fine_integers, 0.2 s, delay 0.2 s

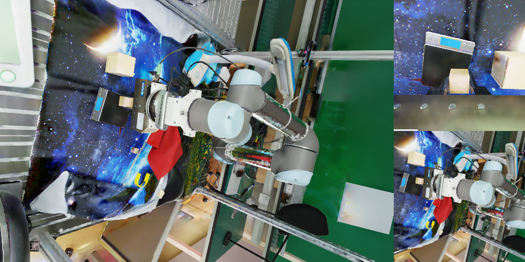R 659 -40 75, 0 0 -100, 4 -100 0, 29. Camera 1069 -52 650, -81 10 -58, -59 -17 79
65937,-3982,7489,-31404,-634,57,2925

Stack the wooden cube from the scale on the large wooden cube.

66881,-14938,11934,-31409,49,60,0
